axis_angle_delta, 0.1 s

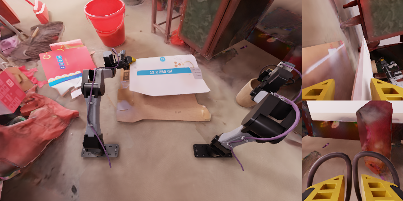R 360 -628 243, 74 -65 -13, -66 -75 0, 14. L 590 151 109, 32 -95 -6, -24 -14 96, 36. Camera -125 19 770, 51 1 -86, 1 -100 -1

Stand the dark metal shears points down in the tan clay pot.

right position: -0.9 0.8 -1.4; rotation: -0.70 -0.72 0.00 3.6; gripper: 0.0
left position: 0.1 0.7 -1.8; rotation: 0.15 -0.91 -0.40 6.6; gripper: 0.0
